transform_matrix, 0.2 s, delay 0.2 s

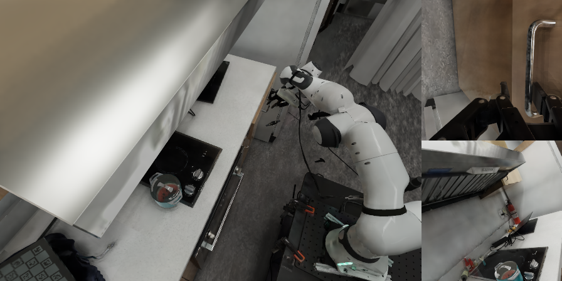R 485 -651 73, 44 10 -89, 90 0 45, 33. Camera 410 357 1065, 24 -51 -83, -90 -43 0
matrix: -0.048 0.895 0.443 0.485 0.995 0.004 0.100 -0.651 0.088 0.445 -0.891 0.073; gripper: 0.033

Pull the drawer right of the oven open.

matrix: -0.056 0.894 0.444 0.490 0.995 0.015 0.095 -0.654 0.078 0.447 -0.891 0.082; gripper: 0.032
